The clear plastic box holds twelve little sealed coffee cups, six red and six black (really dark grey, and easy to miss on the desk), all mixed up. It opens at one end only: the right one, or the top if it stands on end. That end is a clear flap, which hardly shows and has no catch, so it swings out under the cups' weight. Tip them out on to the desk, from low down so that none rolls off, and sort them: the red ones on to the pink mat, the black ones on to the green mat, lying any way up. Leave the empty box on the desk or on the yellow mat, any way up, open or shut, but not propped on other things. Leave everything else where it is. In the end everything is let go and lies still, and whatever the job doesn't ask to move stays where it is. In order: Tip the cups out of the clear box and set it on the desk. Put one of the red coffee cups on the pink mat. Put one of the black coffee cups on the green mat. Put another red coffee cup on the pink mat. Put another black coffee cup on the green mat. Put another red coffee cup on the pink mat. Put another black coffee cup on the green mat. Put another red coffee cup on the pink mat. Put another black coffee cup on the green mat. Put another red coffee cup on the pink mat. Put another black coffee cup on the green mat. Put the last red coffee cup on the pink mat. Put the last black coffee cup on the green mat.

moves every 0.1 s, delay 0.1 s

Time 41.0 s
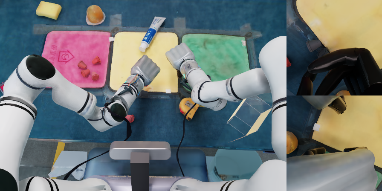C566 R523702365487599498472498596043e567604310 L493701359500600500559500580025e437611312

R458503470497517505500 L450500531500493501490
R466503476498514505500 L456501528500494501490
R472502481499511504500 L463500524500495500490
R487501491500506501500 L480501512
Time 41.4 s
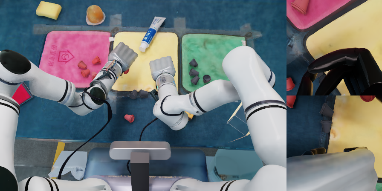C566 R508703354479598498492500600043e553611310 L474701371500600500552500586025e428608312

R496500497 L493500503
R502499501 L501501498
hold
hold
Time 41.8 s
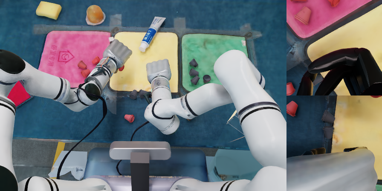C566 R507703354479598499493500600043e549614309 L474701371500600500552500586025e425607311

hold
R484503492500497500500 L486500511500498500490
R468505484500494500500 L474500522500496500490
R471515485499493501500 L458499535501493501490
R485523493500495500500 L453500539500493501490
R496524497 L450504541500492500490
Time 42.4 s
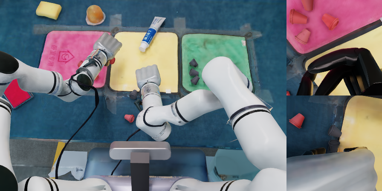C566 R498708349479598497486500599043e544617307 L459702384500600500544500590025e423608310

R498520497 L452509540500492500490
R500512500500500500467 L470524523499495501490
R500507500500500500467 L488534509499497501504
R501502500500500500489e495496501 L501528498
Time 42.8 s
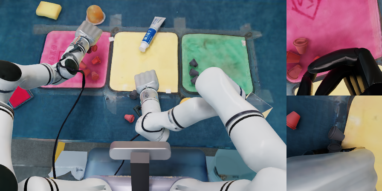C566 R497714349480598497485500599025e542621305 L445709396500600500536500593025e424615308

R501500499500500500493e495494503 L501514498
R501495499500499500493 L499502501501500500522
R501489500500499500493 L500500500500500500522
R503484503 L501485500500500499511
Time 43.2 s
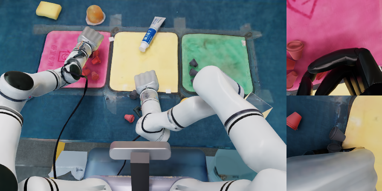C566 R497712348479598496484500599025e542618306 L446713395500600500536500593034e425618307

R503482503 L501471500500501499505
R509482506 L509470485500502498500
R514482509 L518477467499503497500
R519485511 L526490451498505496511
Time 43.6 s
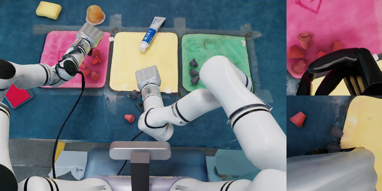C566 R500705350479598497484500599025e545613309 L451703387502600498540501592035e419609308

R521488510 L524495449499504496511
R520493510 L527499447498505496507
R519497510 L528499448498505496500
R511500506 L527499448499505497500
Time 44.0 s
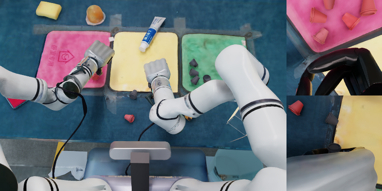C566 R508702354480598497484500599025e551609311 L464702362508599495548501588043e413607307

R504500502 L528500446498505496500
L529502446498505496500
L528504447498505496500e507519496
L528506448498505496500e510522496
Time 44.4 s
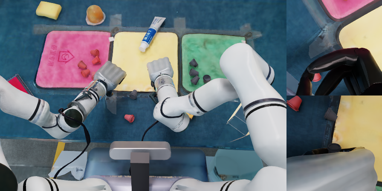C566 R509702354480598497484500599025e553608311 L474703342513599491554501584043e413612305

L527506451498505497500
L522505460498503497500
L517504468499503497500
L508502484
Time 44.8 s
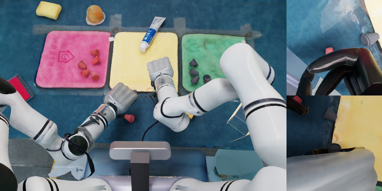C566 R509702354480598497484500599025e553608311 L484705324517598488559500581043e417620303

L503501495
hold
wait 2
R513500506 L500510501500504500500
R526500513 L500520500500509500500
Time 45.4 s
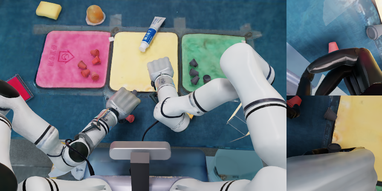C566 R510702355479598497484500599025e556607311 L484706324517598488561499579043e417622302

R542500521 L499522499500507501500
R548500523 L499519500
R554500525 L501512498500501500467
R554500526 L501506498500500500467
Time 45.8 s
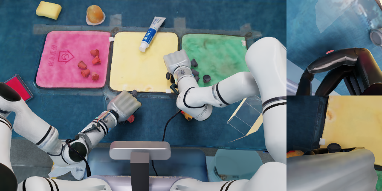C566 R531702365479598497484500599025e570603309 L484714324516598487566499575028e417624301

R555500526 L501502499499500500488
R555500526 L500500499499500500493
R551507524 L500493499499500500493
R548513522 L500486499500500500493
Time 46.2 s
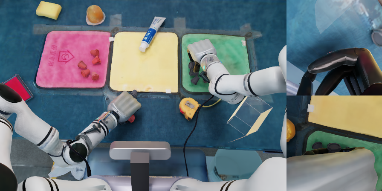C566 R553703376479598497485499599025e580603306 L484712324516598486566500575026e417622301

R529523512499500499504 L497480504
R512530504 L493480507
R498524498 L485479514
R499512499 L479478517
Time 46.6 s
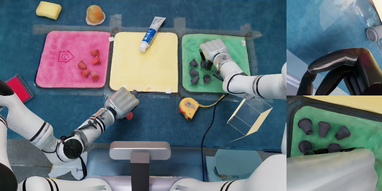C566 R559712378480598496485501599025e582609303 L481705326516598486565500576026e413616303

R498502502500500501522 L472486521
R498500500500500501522 L470495524
R499486500501499500510 L465500524
R500473501 L466500524
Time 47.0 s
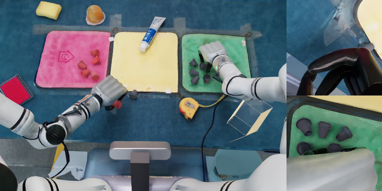C566 R558709377479598496484501599035e583607303 L468701337517598487565499576026e405605302

R484471496502492498500 L468500523
R466477487503485497500 L469500522
R451488479502481497512 L474500518
R447495479503480497511 L477500516
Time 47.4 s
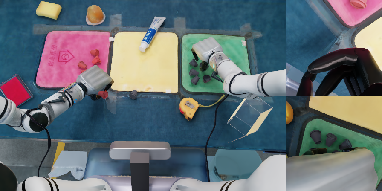C566 R547702372484599495466499594039e583601304 L457701345516598487565499576026e401600301

R444499477503479497507 L488500508
R444500476503479496500 L495500503
R444499477503480496500
R442500476503480497500
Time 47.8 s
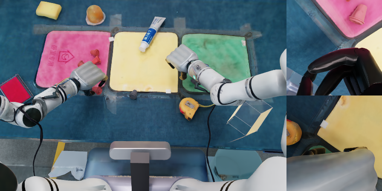C566 R521702362492600496437498578043e576602308 L454701347516598487566500576025e400599300

R443502475503479497500
R443503475503479497500
R446505476503480497500
R449505478502481497500
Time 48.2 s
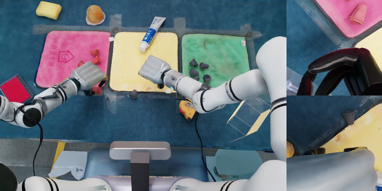C566 R501703353496600498419498559043e567603310 L454701347516598487566500576025e400599300

R460505482502485497500
R467504486502488498500
R481502492501493499500
R493500497
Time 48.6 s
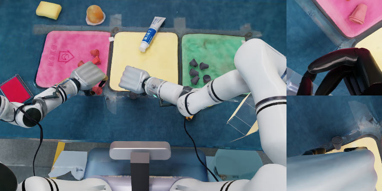C566 R489705347500600500410500544043e560605312 L454701347516598487566500576025e400599300

R498499501
hold
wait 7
R500510500 L487500510
R500520500 L474500520
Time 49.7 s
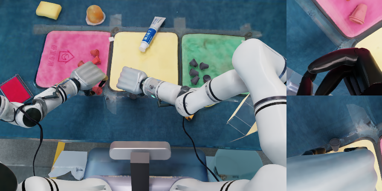C566 R488707348500600500410500544043e559607311 L451701349517597486565499576025e399598299

R501523498 L457500532
R501521498 L452500536
R501513499500500500467 L448506537501502503490
R502507499500500499467 L451512535501503503490
